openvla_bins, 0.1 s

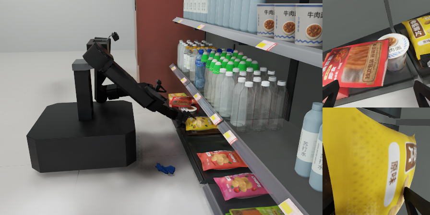R 217 107 2001, 85 41 33, 49 -85 -19, 71. L 28 -90 2111, 91 31 26, 0 63 -77, 99. Camera 858, 0 -94 -34

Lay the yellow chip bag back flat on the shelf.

127 126 119 128 128 128 175 128 128 128 128 128 128 252
